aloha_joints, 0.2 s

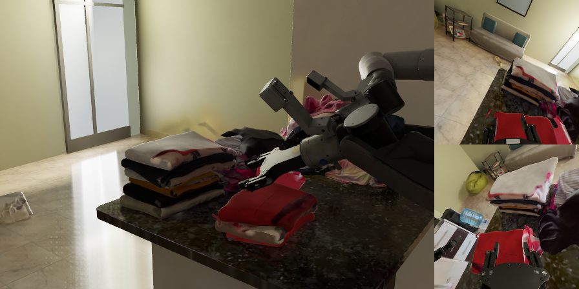R joints 83 41 -102 -129 114 -32 -68, 454 -13 168, 84 27 -47, 0 -87 -50, 52. L joints -8 48 7 -121 -91 40 31, 512 212 164, 81 -35 -47, -17 -91 38, 52. Camera 372 1028 443, 24 -94 -26, -97 -25 0
[-0.139, 0.845, 0.127, -2.105, -1.596, 0.694, 0.548, 0.73, 1.454, 0.708, -1.781, -2.251, 1.991, -0.557, -1.187, 0.74]

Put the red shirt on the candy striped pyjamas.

[-0.159, 0.847, 0.102, -2.104, -1.608, 0.721, 0.557, 0.75, 1.472, 0.729, -1.764, -2.269, 2.009, -0.550, -1.195, 0.75]
